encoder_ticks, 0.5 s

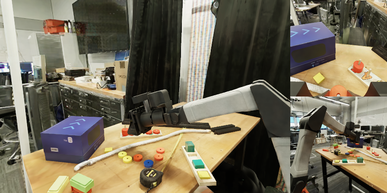R joints 10 110 86 5 0 0, 565 99 93, 93 16 -32, 17 -98 0, 32. Camera 67 476 393, 72 -66 -23, -68 -73 -2
2162,3295,3023,2108,2048,2045,32

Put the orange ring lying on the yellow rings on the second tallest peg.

2084,3366,3098,2097,2049,2048,20
